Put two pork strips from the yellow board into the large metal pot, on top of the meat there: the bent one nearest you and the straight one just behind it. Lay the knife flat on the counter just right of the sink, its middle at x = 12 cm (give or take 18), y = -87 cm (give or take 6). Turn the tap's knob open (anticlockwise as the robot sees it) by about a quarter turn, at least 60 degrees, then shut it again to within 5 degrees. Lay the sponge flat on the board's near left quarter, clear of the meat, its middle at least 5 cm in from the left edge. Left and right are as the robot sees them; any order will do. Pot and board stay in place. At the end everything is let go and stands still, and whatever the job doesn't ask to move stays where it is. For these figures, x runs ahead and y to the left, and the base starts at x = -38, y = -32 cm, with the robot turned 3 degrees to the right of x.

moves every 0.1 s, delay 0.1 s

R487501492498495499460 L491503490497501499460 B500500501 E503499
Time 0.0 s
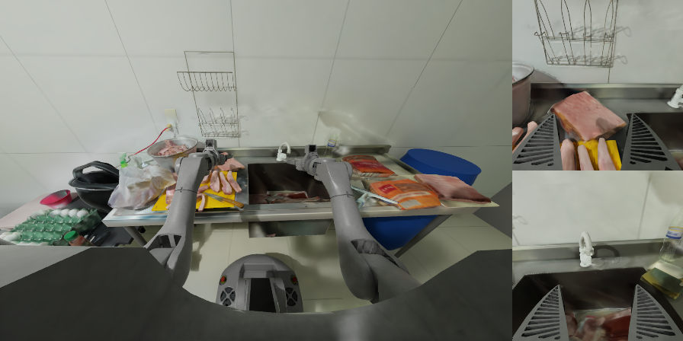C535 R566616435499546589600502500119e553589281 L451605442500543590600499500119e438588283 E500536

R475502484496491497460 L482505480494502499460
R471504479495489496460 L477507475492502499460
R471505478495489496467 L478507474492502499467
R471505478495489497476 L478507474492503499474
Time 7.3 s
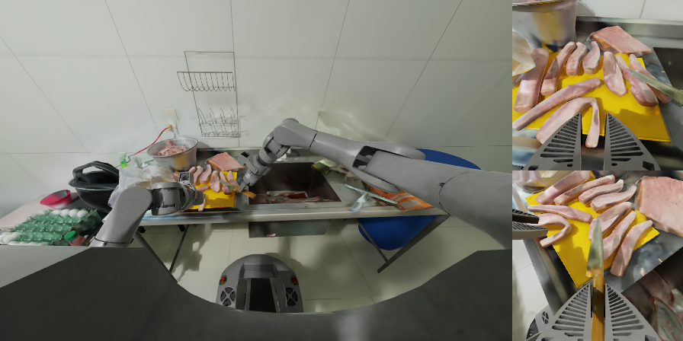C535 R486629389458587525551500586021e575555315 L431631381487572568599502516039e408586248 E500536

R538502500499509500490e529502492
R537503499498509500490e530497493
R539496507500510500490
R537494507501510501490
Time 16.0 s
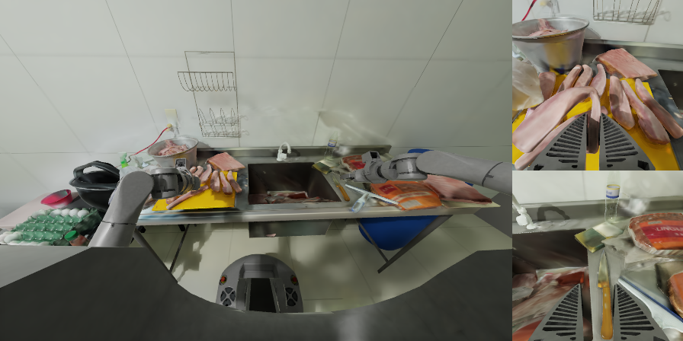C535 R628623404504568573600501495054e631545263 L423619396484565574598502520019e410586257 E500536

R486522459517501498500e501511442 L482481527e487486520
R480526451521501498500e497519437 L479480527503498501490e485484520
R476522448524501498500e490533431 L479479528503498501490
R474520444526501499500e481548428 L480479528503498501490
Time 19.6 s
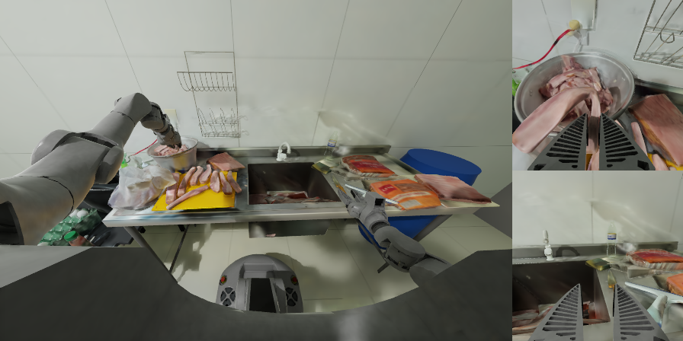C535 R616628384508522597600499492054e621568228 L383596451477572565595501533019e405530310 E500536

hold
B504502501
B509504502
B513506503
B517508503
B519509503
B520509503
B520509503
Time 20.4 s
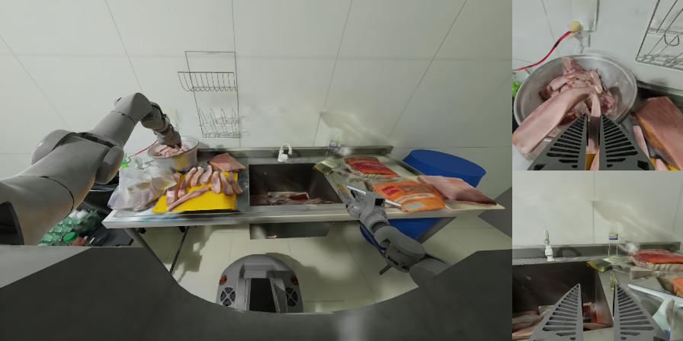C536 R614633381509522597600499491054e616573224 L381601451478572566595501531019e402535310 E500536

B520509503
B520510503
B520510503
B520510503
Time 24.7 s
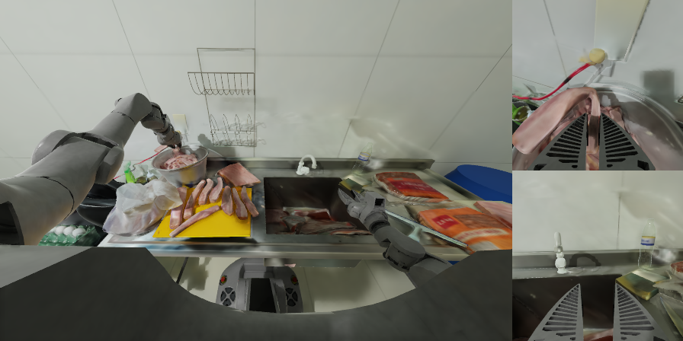C535 R617628385507522597600499493054e623567228 L383596450477572565594501533019e406530309 E500536

L499507500
L499509499
L498509499
L499509499
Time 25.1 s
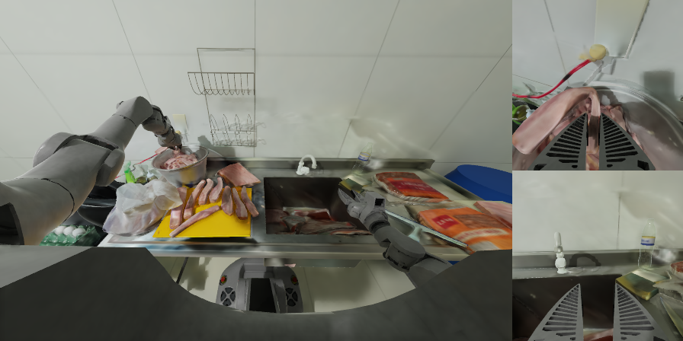C535 R617628385507522597600499493054e623567228 L383598450477572565594501533019e406531309 E500536

L499508499
L499507499
L499508499
L500508499
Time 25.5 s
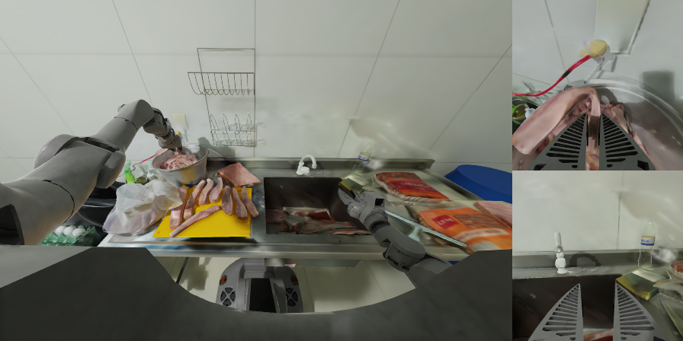C535 R617628385507522597600499493054e623567228 L383600450476572565594501533019e407532309 E500536

L500509499
L500509499
L500509499
L500510499
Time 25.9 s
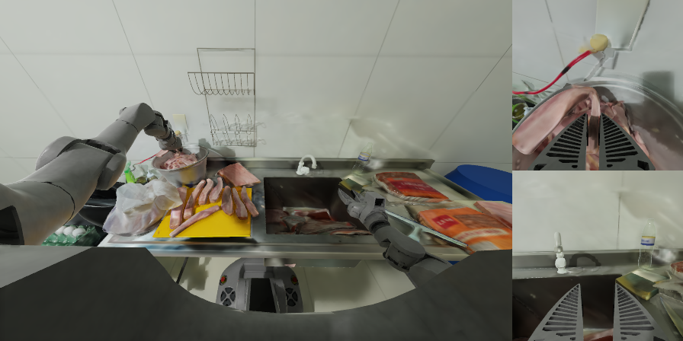C535 R617628385507522597600499493054e623567228 L382603450476572565594501533019e407533309 E500536

L500509499
L500509499
L500507500
L501508500
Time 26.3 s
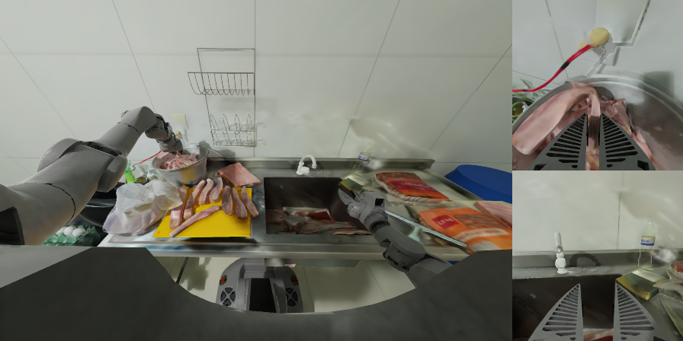C535 R617628385507522597600499493054e623567228 L382605450476572565594501533019e407534309 E500536

L501508500
L501508499
L500509499
L500509499
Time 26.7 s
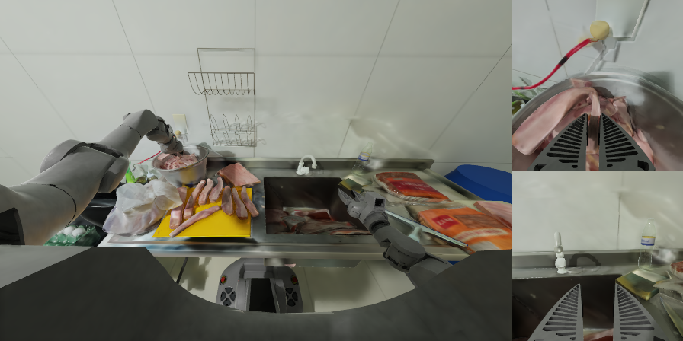C535 R617628385507522597600499493054e623567228 L382608450476572565594501533019e407534309 E500536

L500509499
L500509499
L501509499
L501507500
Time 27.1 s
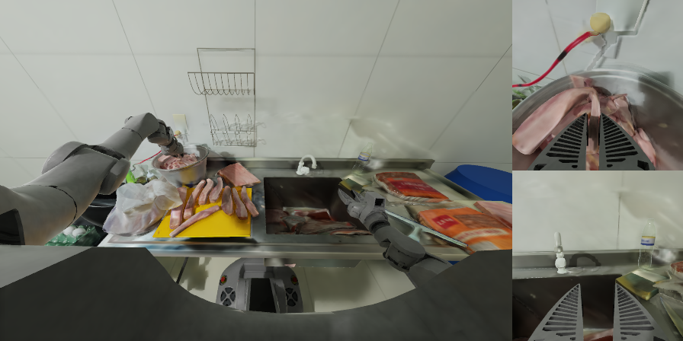C535 R617628385507522597600499493054e623567228 L382611450476572565594501533019e408535309 E500536

L500508499
L500508499
L500500500
L500500500
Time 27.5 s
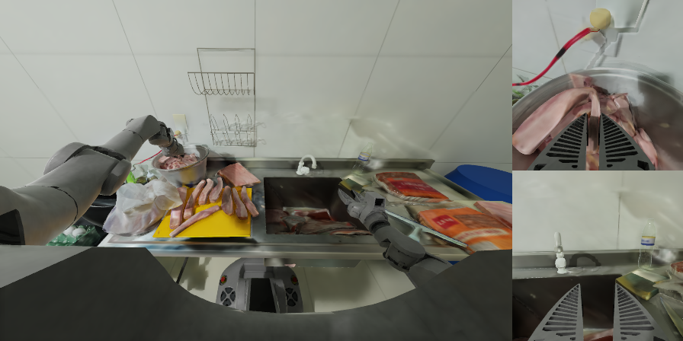C535 R617628385507522597600499493054e623567228 L382612450476572566594501533019e408535309 E500536

hold
hold
hold
hold
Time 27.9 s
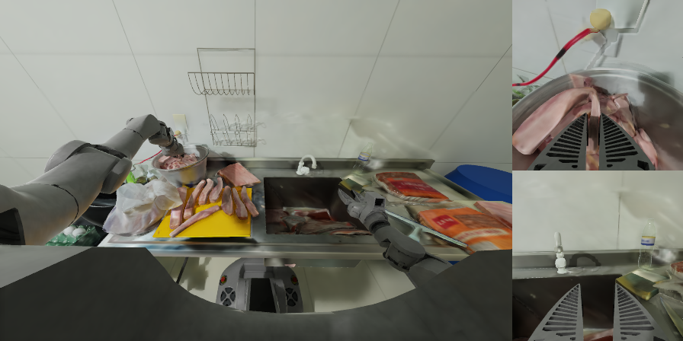C535 R617628385507522597600499493054e623567228 L382612450476572565594501533019e408535310 E500536

L500501499500500500520
L500501499500500500520
L500502499500500500518
hold
hold
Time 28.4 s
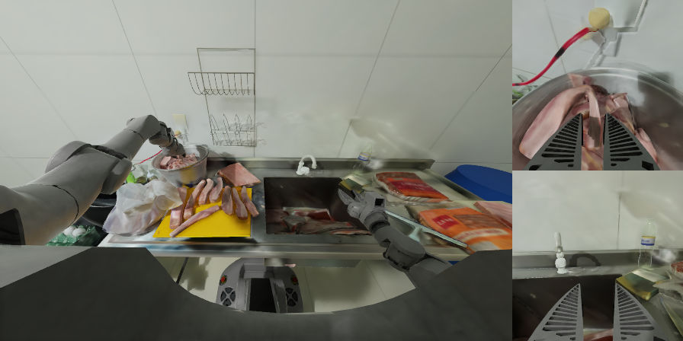C535 R617628385507522597600499493054e623567228 L383612450477572565594501533036e408535309 E500536

hold
hold
L502482493
L505464485
L507463479500502500500
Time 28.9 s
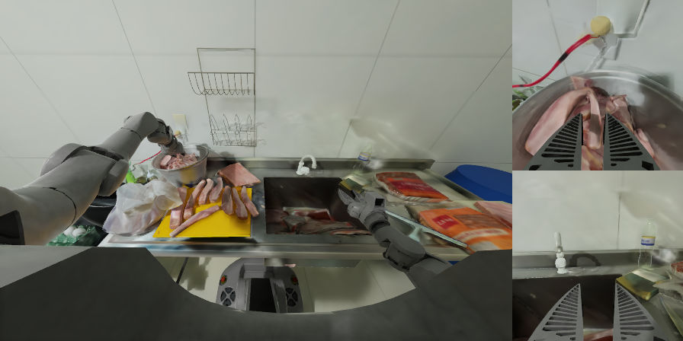C535 R617628385507522597600499493054e623567228 L383607449476572566594500534036e406536307 E500536

L509470476500504501500
L512482472500508501524
L516491469500511501524
L516501466499513501513
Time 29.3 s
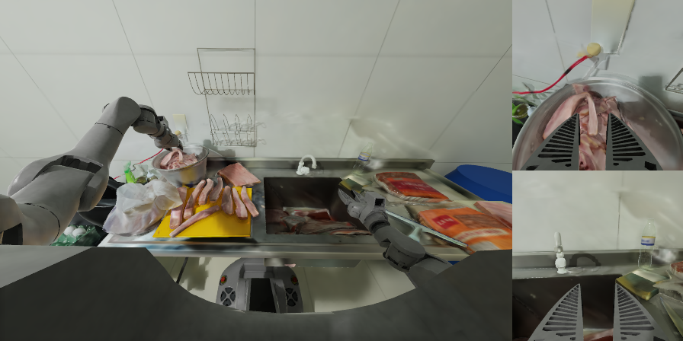C535 R617628385507522597600499493054e623567228 L387594440481570569596500527052e398541298 E500536

L519506466499514501500
L518508466500514501500e475492461
L519509466500514500500e475485460
L512506466500513501500
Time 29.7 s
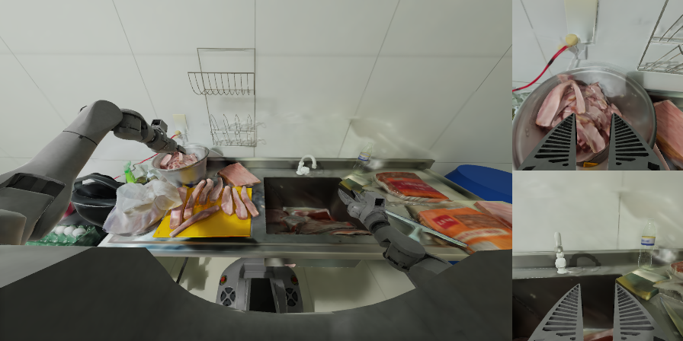C535 R617628385507522597600499493054e623567228 L397594427495570571600500507059e390541284 E500536

L515505467500514501500
L518508466500514501500
L516509466500514501500
L516512466500514501500
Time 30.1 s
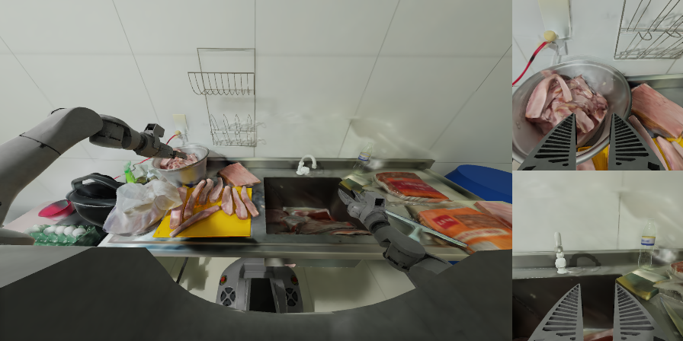C535 R617628385507522597600499493054e623567228 L404594414509569572599500487059e383535270 E500536

L516513466500513502500
L517517465499513502500e496500474
L518521464498513501500e498511476
L521527462496513499500
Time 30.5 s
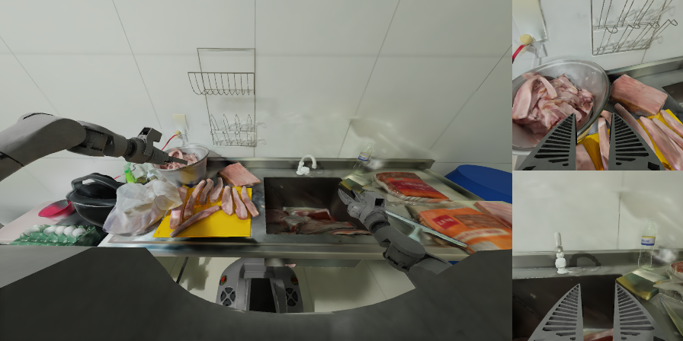C535 R617628385507522597600499493054e623567228 L410594403521567571595503469059e380530258 E500536

L521527463497513500500
L518524465498512501500e499514479
L519525464498512500500e500518480
L520524466498511499500
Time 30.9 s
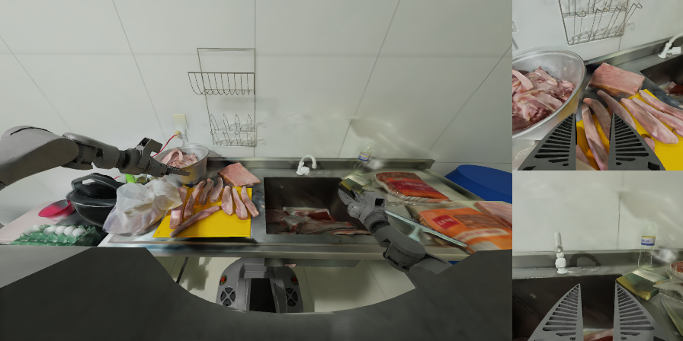C535 R617628385507522597600499493054e623567228 L417601390532569565588503453059e380533250 E500536

L519523468498511500500
L518524468498510500500
L516523469498510500500e501511485
L516524469498510500500e502511486
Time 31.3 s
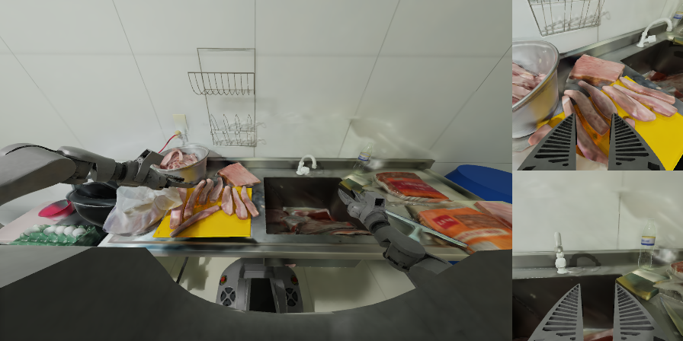C535 R617628385507522597600499493054e623567228 L424609377541570559580503441059e380536244 E500536

L517520471499510500500
L516522472499510500500
L515525473499509500500
L508517483499505500500
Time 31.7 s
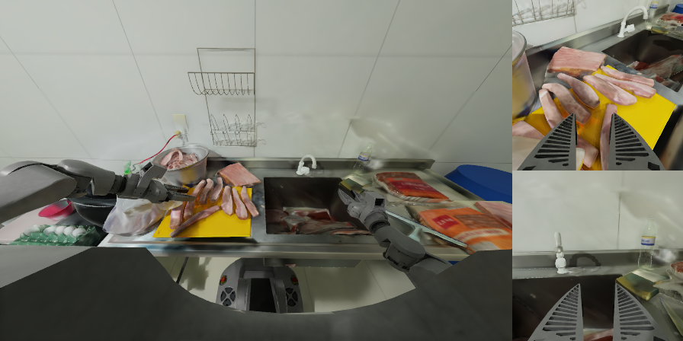C535 R617628385507522597600499493054e623567228 L430617366548571552572502430059e380539239 E500536

L505518488499503500500
L505520490499503500500
L505520490499503500500
L502511494
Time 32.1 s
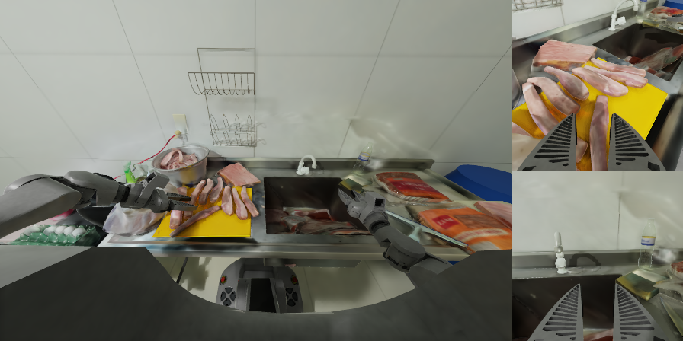C535 R617628385507522597600499493054e623567228 L433625361550572548568501427059e380540238 E500536

L501510497
L500512498
L499511500
L499508501501501500500
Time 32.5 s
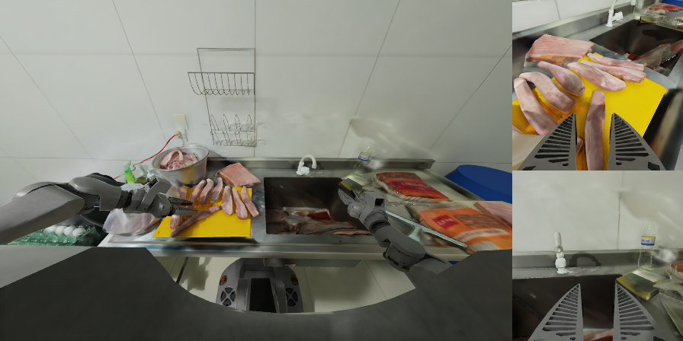C535 R617628385507522597600499493054e623567228 L433630359551572547567501426059e381541238 E500536

L499507501
L499506501e502508500
L500506500e502508499
L501505500
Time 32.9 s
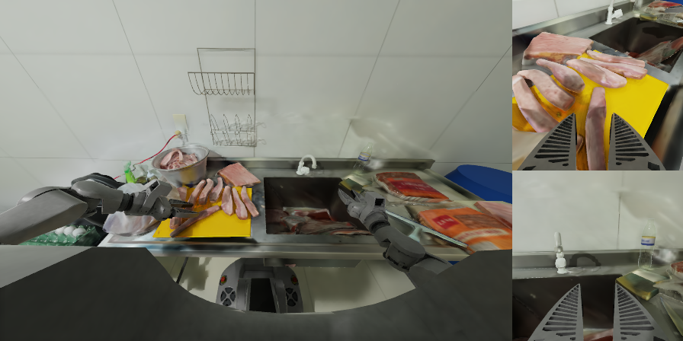C535 R617628385507522597600499493054e623567228 L433633359551572547566502425059e381543239 E500536

L500504500
L499502501
hold
hold
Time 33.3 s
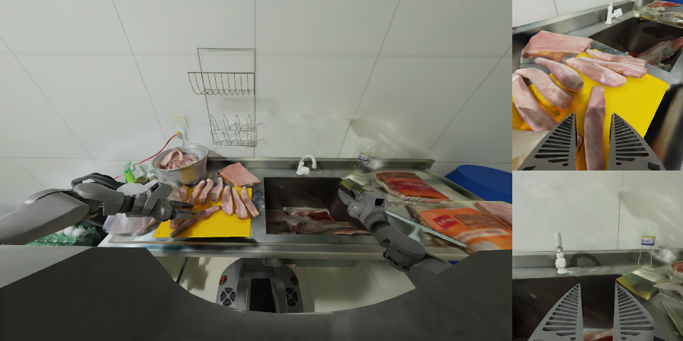C535 R617628385507522597600499493054e623567228 L433634359551572547566501425059e381544239 E500536

hold
L505510504500501500500
L512521507500502500500
L510518511
L506512513
L504510510
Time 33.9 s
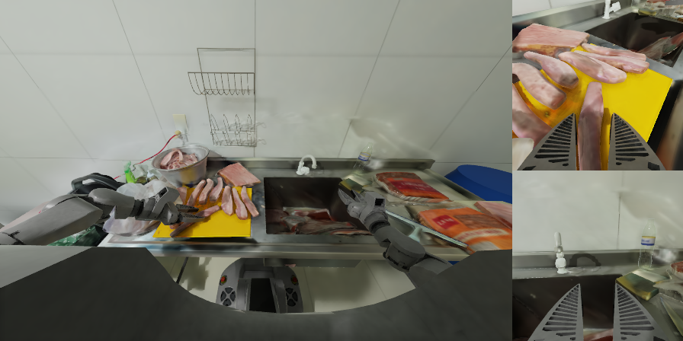C535 R617628385507522597600499493054e623567228 L438642360552572545565500424059e382547243 E500536

L504509509
L503506506
L501503505
L500501503500500500460
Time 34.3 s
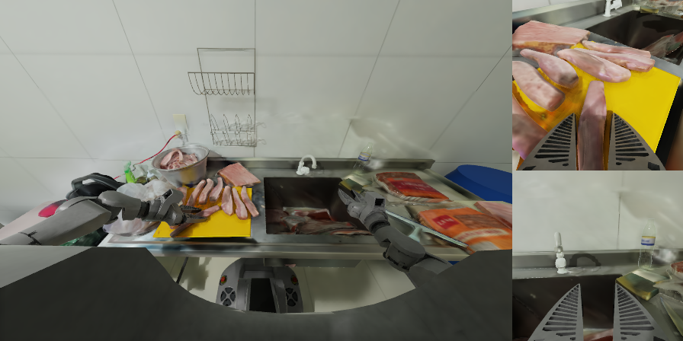C535 R617628385507522597600499493054e623567228 L439646362552572546565501424059e383550246 E500536

L500500502500500500460
L500499500500500500460
L500500499500500500462
L500500499500500500462
